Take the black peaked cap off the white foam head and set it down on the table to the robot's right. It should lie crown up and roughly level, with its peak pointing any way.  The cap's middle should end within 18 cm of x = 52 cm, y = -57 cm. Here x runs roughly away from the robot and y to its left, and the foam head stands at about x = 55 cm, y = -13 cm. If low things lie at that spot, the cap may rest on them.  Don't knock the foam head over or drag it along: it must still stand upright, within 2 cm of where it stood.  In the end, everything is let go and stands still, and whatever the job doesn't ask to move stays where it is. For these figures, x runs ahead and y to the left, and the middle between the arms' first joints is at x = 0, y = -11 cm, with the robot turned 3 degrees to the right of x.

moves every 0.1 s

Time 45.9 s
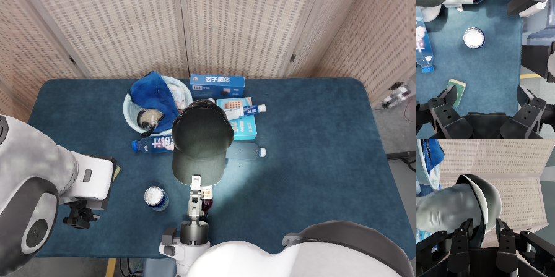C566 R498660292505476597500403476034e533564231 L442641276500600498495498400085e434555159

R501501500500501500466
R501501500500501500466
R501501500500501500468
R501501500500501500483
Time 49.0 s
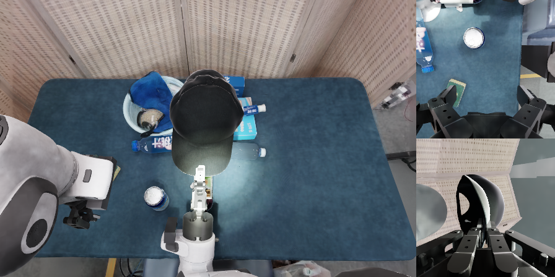C566 R501638293505456590506411455004e536557220 L442641276500600498495498400085e434555159

R498501502
R499502502
R499502501
R499502501
R499502501
R500502501
R500502501
R500502501
R511501505500503500496
R521501508500506500496
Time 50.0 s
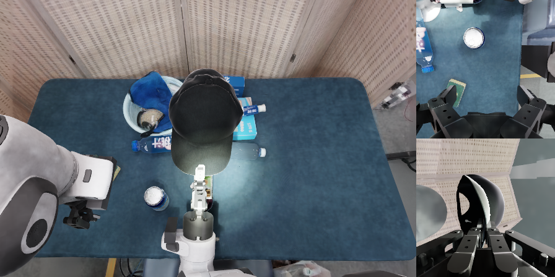C566 R501638294505456590506411456004e537556220 L442641276500600498495498400085e434555159

R543500514500510500496
R560499518500514501496
R574499518499516501496
R579497517499517501496
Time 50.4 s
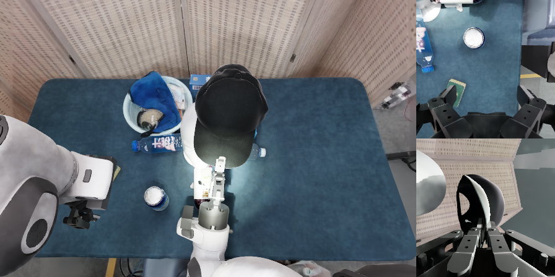C566 R514639299513456589501410456004e539556221 L442641276500600498495498400085e434555159

R581497513496518502496
R580496511495518502496
R579497508494518503496
R579497505493518503496
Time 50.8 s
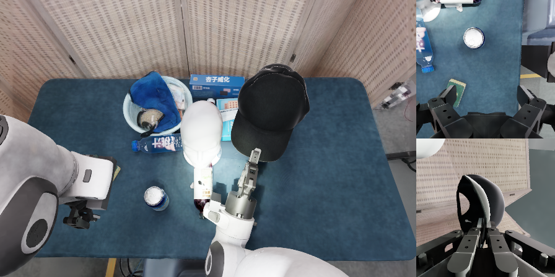C566 R540641305530462587493408462004e546554219 L442641276500600498495498400085e434555159

R579502503493518503496
R579506501493518503496
R577512500493518503496
R575518499493518504496
